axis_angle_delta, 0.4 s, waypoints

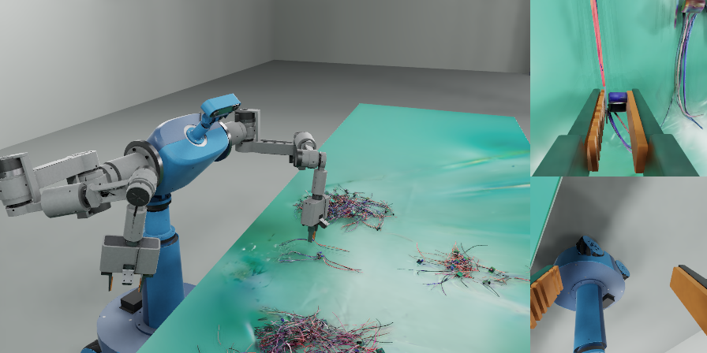R 393 -489 144, -30 0 -95, -67 -72 20, 68. L 580 197 41, -3 -14 -99, 3 -99 14, 13. Base. Camera 1282 -1185 840, -51 79 -34, 84 55 0

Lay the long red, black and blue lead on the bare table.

right position: 0.0 0.0 0.0
left position: 0.0 0.0 -1.0; gripper: 0.7
base: 0.0 0.0 0.0
